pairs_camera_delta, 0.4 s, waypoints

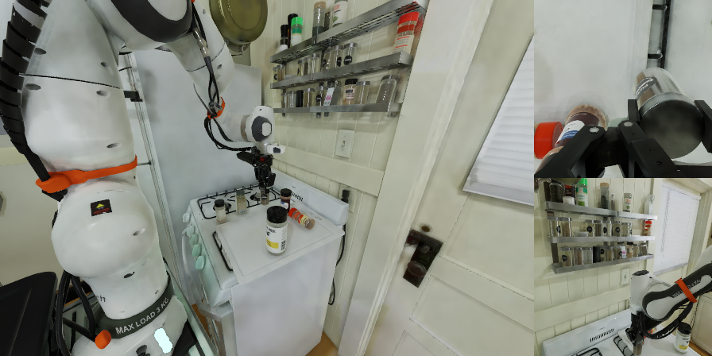R -12 52 768, 0 94 34, -54 -28 79, 44. Camera 500, 1 -93 -36

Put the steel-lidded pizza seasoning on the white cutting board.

position x=+13 y=+25 z=-47 rotation rx=+1.2 ry=-1.3 rz=+0.6 grip=-40
